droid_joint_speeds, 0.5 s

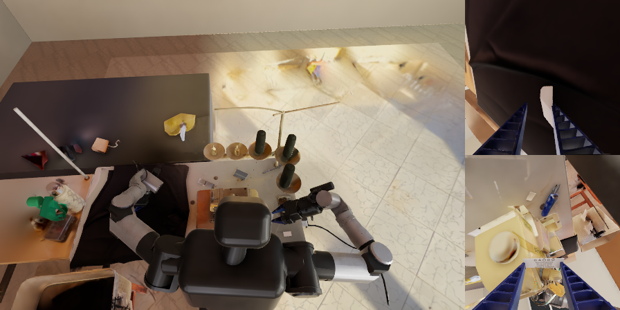R joints -10 -76 10 -114 -118 69 37, 263 -181 170, -6 70 -71, -93 21 29, 48. L joints -58 70 -76 -67 66 81 47, 318 569 40, -20 54 -82, 29 -77 -57, 35. Camera -164 -14 1313, 56 3 -83, 4 -100 -1

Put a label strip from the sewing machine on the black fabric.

[0.48, -0.30, -0.58, -0.13, -0.88, -0.21, 0.27, 0.96, 0.00, 0.00, 0.00, 0.00, 0.00, 0.00, 0.00, 0.65]
